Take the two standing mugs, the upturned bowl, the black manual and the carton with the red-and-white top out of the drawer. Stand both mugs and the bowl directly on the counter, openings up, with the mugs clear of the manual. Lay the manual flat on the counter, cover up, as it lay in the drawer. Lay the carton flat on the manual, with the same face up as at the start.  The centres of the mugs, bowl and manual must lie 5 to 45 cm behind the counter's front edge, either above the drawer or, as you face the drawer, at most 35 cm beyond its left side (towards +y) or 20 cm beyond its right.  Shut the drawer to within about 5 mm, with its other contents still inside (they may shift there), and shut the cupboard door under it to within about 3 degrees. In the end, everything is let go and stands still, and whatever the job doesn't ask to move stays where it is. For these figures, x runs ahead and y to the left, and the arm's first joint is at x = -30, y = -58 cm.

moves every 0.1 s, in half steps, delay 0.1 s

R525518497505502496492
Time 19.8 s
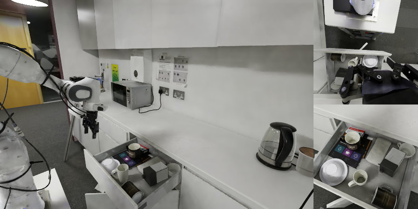C518 R404617452488599489424498565088e343509371

R548536492509502490492
R562548489512504487493
R575556483512502487493
R580560480513502484492
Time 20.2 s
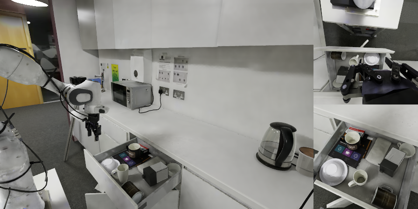C518 R411622452493600494426499567079e344509372

R577556482511502485494
R578556481513500484492
R579556483513500484492
R577554482513500484493
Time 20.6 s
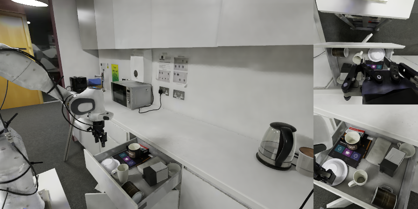C518 R422631451501600502427499568063e348508376

R578556481511500485493
R581558482513500484492
R577554484511500485494
R577558484511500485492
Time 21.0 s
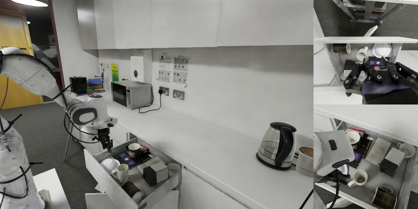C518 R432639449509599509428500570056e354507381

R577556484511502485492
R572554486512502487493
R554542490510500492500
R547536493508500493492
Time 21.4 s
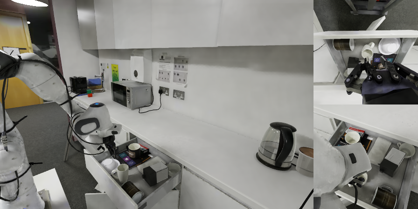C518 R442646446516598515430500571048e363508387

R542528497508500493492
R541522502508500493494
R537520503506498493500
R536516504504498494500
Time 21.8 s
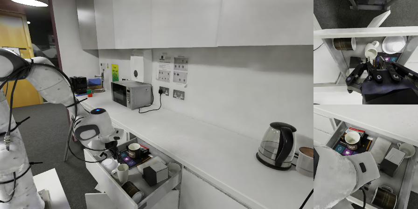C518 R446650445518597518430500572040e368509391

R534514504504498494500
R534512504504498494500
R532512505502498495500
R532512505502498493500
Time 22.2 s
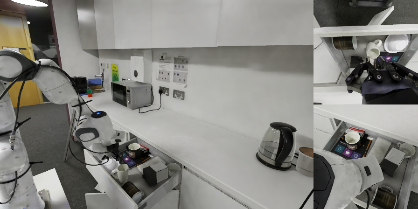C518 R449653444520596520431499572040e371510394

R528510506502500495500
R522506507
R516502509
R514500510
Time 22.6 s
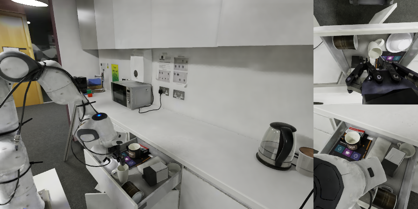C518 R451654444521596521431499572040e372511397

R514498508
R514498508
R511498507
R508500503
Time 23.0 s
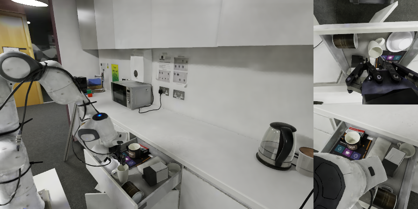C518 R452654445522595521431500572040e373511397

hold
hold
hold
hold
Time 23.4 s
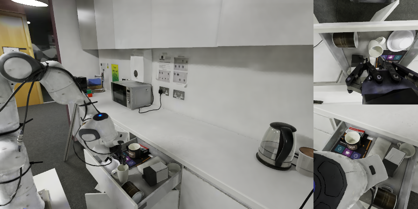C518 R453654445522595521431500572040e374511398

hold
R504524499
R511550496
R518572496
R526580495
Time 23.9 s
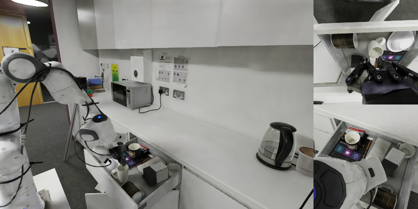C518 R452658445523595522431499572040e377513401

R526570496
R528560500
R527548505
R524538508
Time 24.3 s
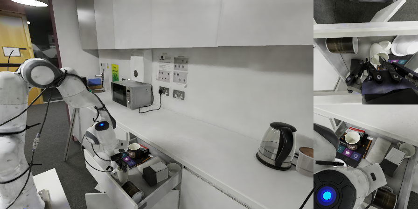C518 R454668444521595521431500572040e386518407

R522530507
R519520504
R519516504
R518514502
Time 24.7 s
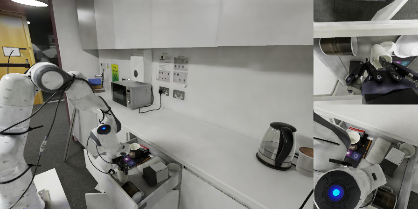C518 R455672445521595521430499572040e391521409

R518514502
R515512501
R517510500
R515506499
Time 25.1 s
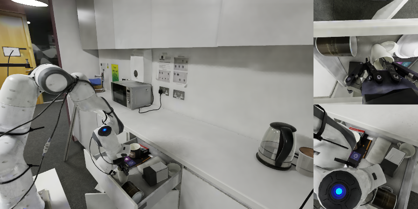C518 R456674446521595521430499572040e393523410

R515502499
R512498498
R511496496499500496460
R511494496499500496460
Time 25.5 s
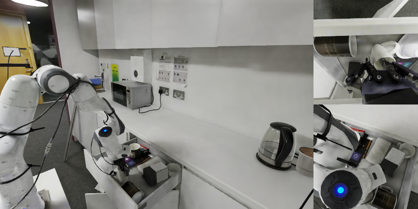C518 R456675446521595521430499572038e394524411

R511494496499500498462
R509496496499500498473
R507498497499500498483
R504498499500500500493
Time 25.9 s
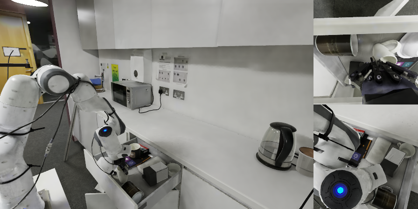C518 R457675446522595521431500572008e395524410

R503498501500500500493
R503498501500500500493
hold
hold
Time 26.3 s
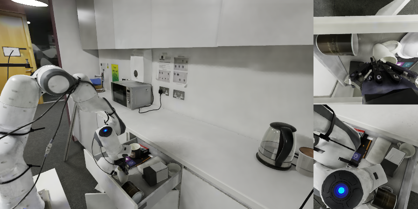C518 R457675446522595521430501571008e395524410

hold
hold
hold
hold
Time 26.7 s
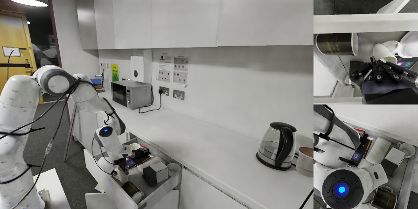C518 R458675446522595521430500572008e395524410

hold
hold
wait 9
R502470495
R500452496
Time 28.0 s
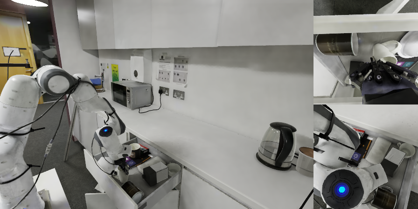C518 R458674446522595521430501572008e394523410

R501414491
R491414493
R489392493505500502493
R481412494507500506493
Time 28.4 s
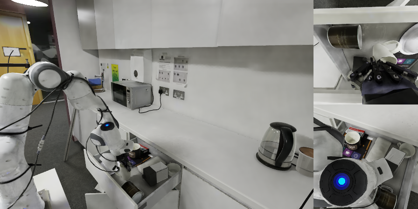C518 R462665445525595519430504571008e387519407

R488398492507500506493
R486422490505502509493
R499402485505502507493
R508382482503502507493
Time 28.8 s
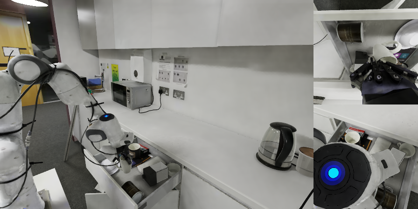C518 R463652445525595520430504571008e376513399

R524362474503502507493
R533350464505502507493
R552350468505502507493
R567354473503500507493
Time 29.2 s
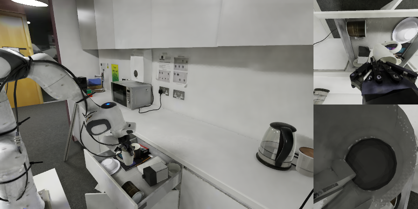C518 R468633442525594521430503572008e369509388

R576390497500500506493
R582426520498500507493
R585456538497500508493
R566482533497500508493
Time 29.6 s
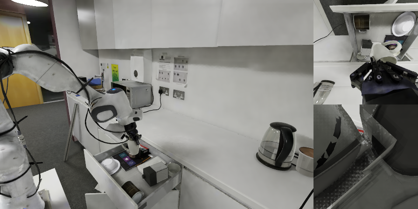C518 R478617443526594523430502572007e366508384

R568498545497500508493
R571506559498500507493
R578506571499500509493
R565506563499500509493
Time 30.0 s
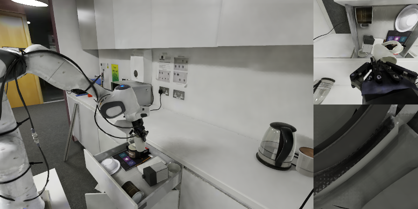C518 R487616448526594521431503572007e372510390

R568506566499500509493
R572506567501500508493
R580502575501500508493
R566502561501500508493
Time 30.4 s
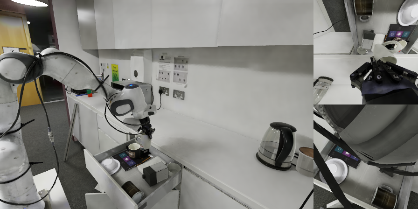C518 R496617456525595521431503572007e380513398

R567504564501498508493
R570506567501500508493
R580504575503500507493
R566504561502500506493
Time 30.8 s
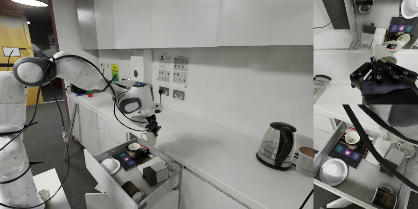C518 R504617465525595520431503572007e386517405

R569506564500500506493
R572508565501500508493
R581506572501500508493
R568506560503500507493
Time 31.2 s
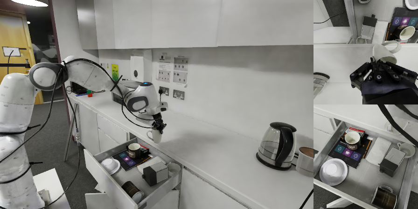C518 R512617473526595520431504572007e393523411

R571508563503498507493
R574508566503498507493
R576506570503498507493
R566506563503500507493
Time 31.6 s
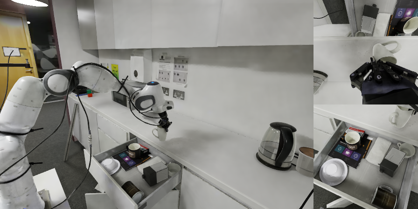C518 R521617480525595520431503572007e400531416

R555522554503498507493
R544532543503498507493
R535536536503498507493
R528534530503498507493
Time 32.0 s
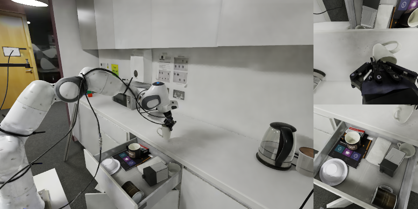C518 R527620486526595520431504572007e405538420

R523528528503498507493
R516518524503498507493
R510516520503498507493
R506518515503498507493
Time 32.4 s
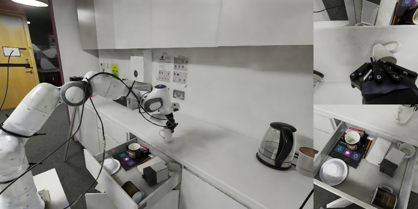C518 R530624487526595519431504572007e408542421

R502520512503498507493
R502522512503498507493
R502520512505498507493
R502520512505498507493
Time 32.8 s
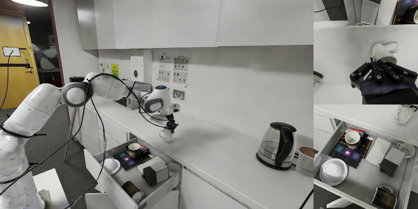C518 R530625488525595520431503572007e409543422

R502520512503498507493
R502520512503498507493
R500520513503498507493
R500520511503498507493
R500520511503498507493
R500518511502496506493
R499518509502496506493
R499518509500496504493
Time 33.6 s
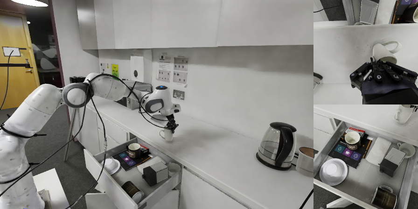C518 R531625488524595521432502573007e410544422

R498518507
R498516505
R496516506
R494516502
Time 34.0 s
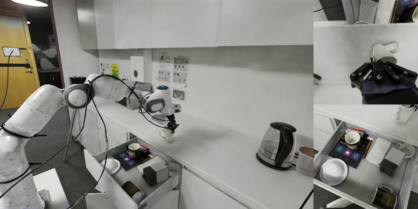C518 R531625489523595521431501572007e410545422

R496516500
R496516500
R496516500
R496516500
R496516500
R496516500
R496516500
R496508500
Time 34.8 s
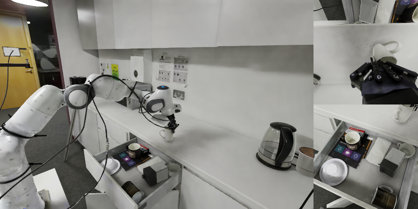C518 R531625489523595521430501572007e411546422

R496502500
R496502500501500502529
R495502498501500502529
R495502498500500500528
R500490496499500498518
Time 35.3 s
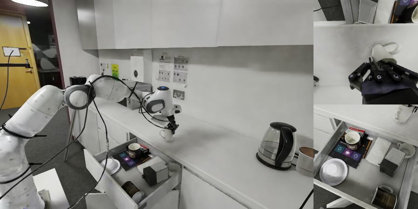C518 R530629490521595521430500572027e411546422

R504476494501500497509
R504470494
R503472492
R501478491
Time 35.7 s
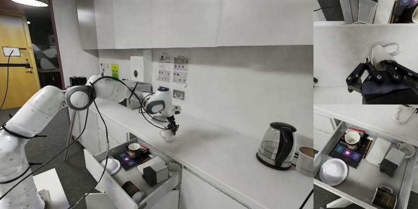C518 R531627490522595521430500572036e411547422

R497486493
R495494493
R493502494
R493506494
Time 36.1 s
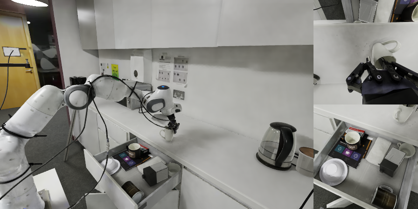C518 R531625490523595522430500572036e411546422

R485470489
R480430482
R458420469
R436426454
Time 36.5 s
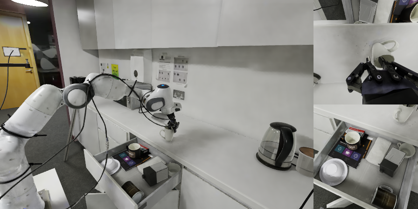C518 R530619489523595523430499572036e408542420

R425446447
R412470443494500500500
R407486441494500500500
R405494442495500498500
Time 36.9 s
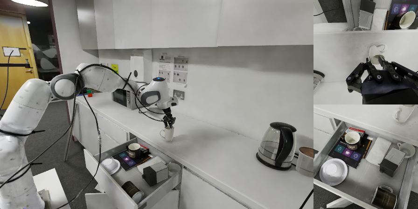C518 R520612482520595523430498572036e400531415

R402504449496500495500
R398510457496500495500
R397514466496500495500
R400524480498500494500
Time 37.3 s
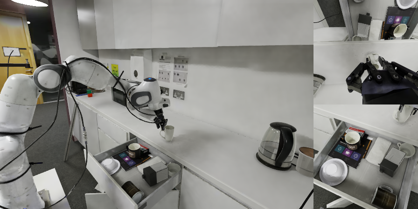C518 R506614476519596522430498571036e391522410

R405530493497502493500
R411536502497504493500
R414540511497504493500
R419542518500504494500
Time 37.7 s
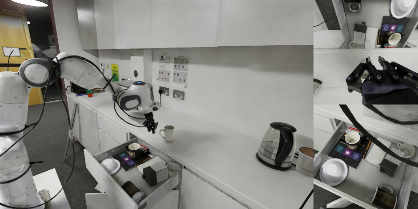C518 R492620476519596521429499570036e384517406

R422540521500504494500
R426542524500504494500
R429542527500504494500
R430542531502504493500
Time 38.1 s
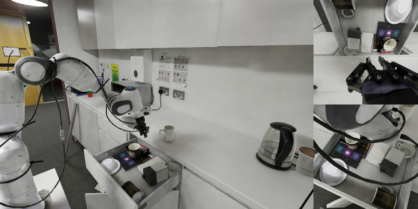C518 R479628478519596521429499570036e380515406

R442546539502504493500
R451552546502504493500
R461556551502504493500
R478564560502506493500
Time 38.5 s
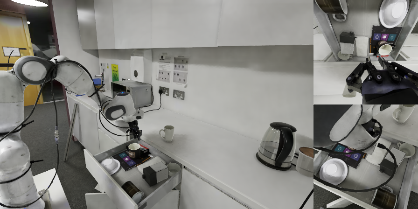C518 R469636483519596521429499570036e379516408

R493572567502506493500
R503574570500504494500
R512558560500504496500
R518548559502504495500
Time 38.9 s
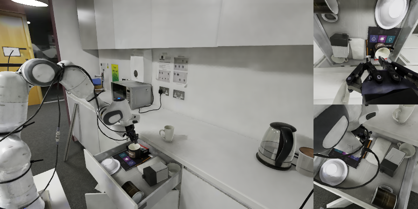C518 R464647488520596520429500570036e381519413

R523538560502504495500
R522534558504504494500
R521530556504504494500
R520528554504506494500
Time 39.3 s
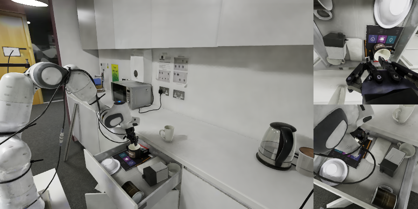C518 R464652492520596520429500570036e383522418

R519524551505506496500
R518520549505504496500
R518518547505504496500
R517518545505504496500
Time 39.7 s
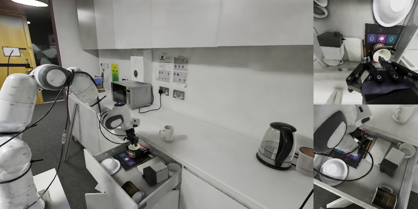C518 R464655494520596520429501570036e384524421

R517518545505506496500
R517514540505506496500
R519510538505506496500
R518506536505504496500
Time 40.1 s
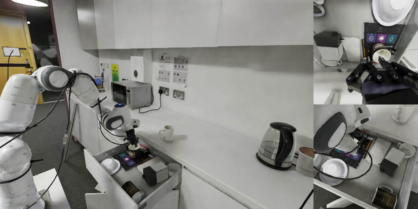C518 R464657496521596520429501570036e385525422

R517504534505504496500
R516502532505504496500
R516502532503504497500
R515504529
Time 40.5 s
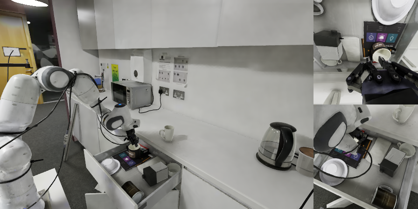C518 R465657497521595521429501571036e385526423

R510506520
R508504510
R504502500
R503498497
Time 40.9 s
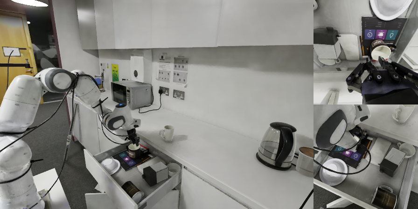C518 R466658501522595521430500572036e386528425

R500496496
R500496494
R500496494
R500496494
R498496494
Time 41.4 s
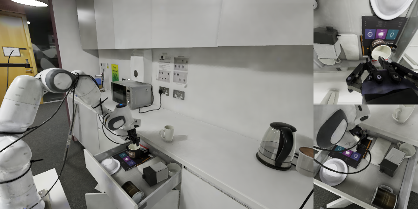C518 R466658501522595521430501572036e386528425

R498496494
R497496497
R497496497
R495496498
R501524502
R507546506
R507554508
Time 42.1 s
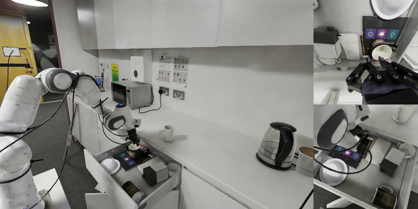C518 R466658500522595520430501572036e387529426

R512562515
R516560520
R520556525
R520550525
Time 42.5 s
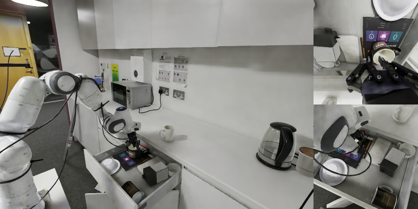C518 R467665500523596519430502571036e388532428

R519538521
R516534520
R514530520
R514530520
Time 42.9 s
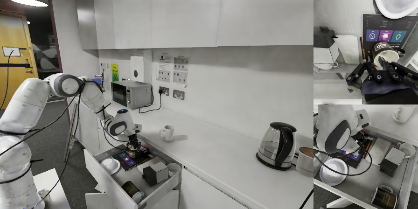C518 R468669501523596519430503571036e390535430

R513532518
R513530518
R513528517
R510522515
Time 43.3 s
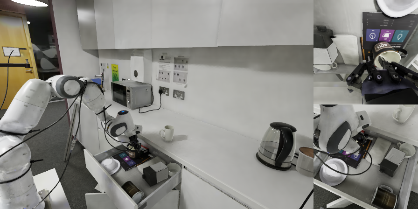C518 R468671502523596519430503571036e391536431

R509518514
R508514514505502502464
R508514514505502502464
R507514512505502502467
